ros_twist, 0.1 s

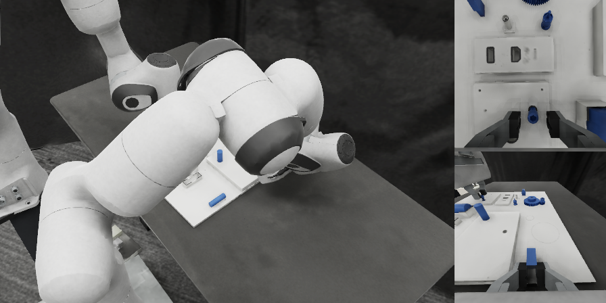R 575 -149 26, -1 71 -71, 100 2 0, 11. L 388 88 40, 0 0 -100, 2 -100 0, 31. Camera -78 -716 922, 45 54 -71, 76 -64 0

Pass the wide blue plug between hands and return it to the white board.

right_twist: {linear: {x: 0.000, y: 0.000, z: 0.000}, angular: {x: 0.00, y: 0.00, z: 0.00}}
right_gripper: {position: 0.000}
left_twist: {linear: {x: -0.004, y: 0.002, z: -0.023}, angular: {x: 0.00, y: 0.00, z: 0.00}}
left_gripper: {position: 0.032}
